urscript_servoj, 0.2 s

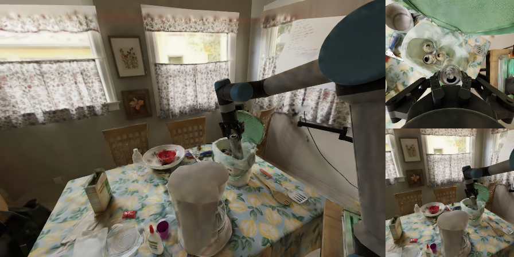R joints -208 -71 88 -102 -103 65, 560 -201 320, -17 -15 -97, -98 5 17, 54. Camera 236 471 663, 63 -69 -36, -75 -66 -7
servoj([-3.6225, -1.2399, 1.5431, -1.7848, -1.7892, 1.1410])
rq_move(93)

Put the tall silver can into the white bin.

servoj([-3.6556, -1.2153, 1.6286, -1.9059, -1.7348, 1.0747])
